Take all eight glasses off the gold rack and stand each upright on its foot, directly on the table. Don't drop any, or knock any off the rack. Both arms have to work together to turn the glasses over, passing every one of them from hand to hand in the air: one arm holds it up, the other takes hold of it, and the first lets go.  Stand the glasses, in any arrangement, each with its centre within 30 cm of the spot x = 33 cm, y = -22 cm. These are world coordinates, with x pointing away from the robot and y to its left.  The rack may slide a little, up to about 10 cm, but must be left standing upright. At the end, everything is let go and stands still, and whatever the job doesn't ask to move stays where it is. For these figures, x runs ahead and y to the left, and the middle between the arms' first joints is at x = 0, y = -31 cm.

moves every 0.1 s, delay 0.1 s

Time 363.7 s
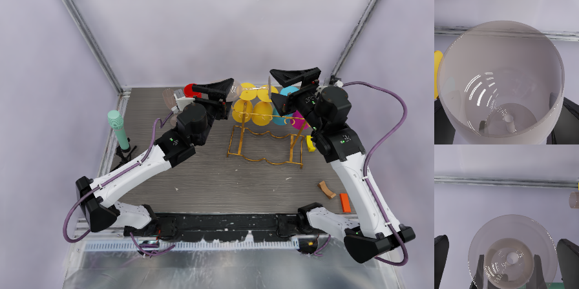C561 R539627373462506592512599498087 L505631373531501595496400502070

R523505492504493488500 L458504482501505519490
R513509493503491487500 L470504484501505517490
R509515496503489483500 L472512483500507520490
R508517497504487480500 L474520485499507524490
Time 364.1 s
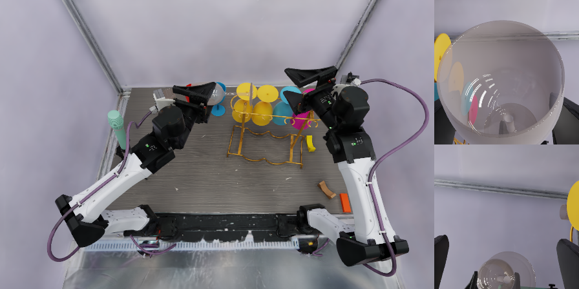C561 R549625373462504593519598503087 L491630368531502595507400500070

R507515498504489482500 L481524490498507522490
R509516499505488480500 L480526490499507523490
R509516499506487478500 L480527491499507524490
R514515500507486475500 L480537497499507528490
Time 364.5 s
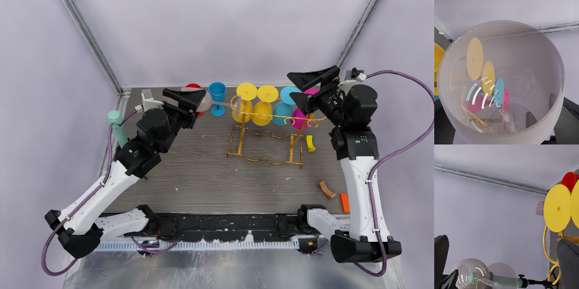C561 R553628373457506590534594510087 L482634365533508594526403499070

R518514500508487474500 L480539501500507530490
R516511498510485473500 L486543507501507531490
R515510496511484472500 L491547512502507531490
R514510495511484473500 L497546518502506529490
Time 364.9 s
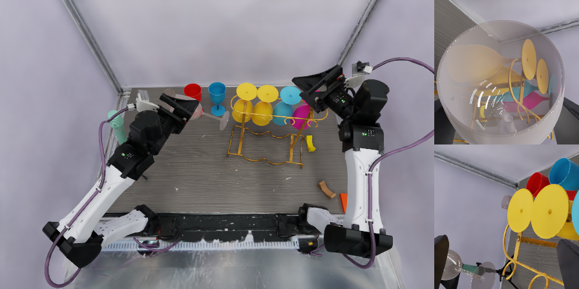C561 R560632375452510587552583519087 L475645365532518593550414499070

R514510496510485474500 L501543523504506528490
R510509495507487480500 L504526521505505520490
R510509496507488481500 L506523526506504519490
R511509496507488481500 L507521529507503518490
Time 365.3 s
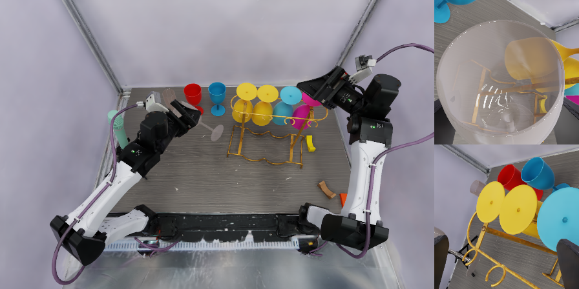C561 R565635375446514583568566533087 L473662370530529591573431497070

R511509496506489483500 L507517529508502516490
R513509497506489482500 L508522532507501517490
R513510497506489482500 L507522534508500518490
R512509496506490483500 L507517534508499517490
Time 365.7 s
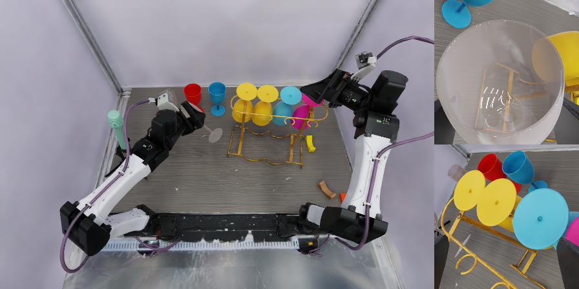C561 R569636376443518580574553541087 L476670376529532590582443494070

R512510496506490483500 L509520536508499517490
R512511496506489483500 L510520537509499518490
R512509496505489484500 L510518535509499517490
R513511497505489484500 L511519536509499517490
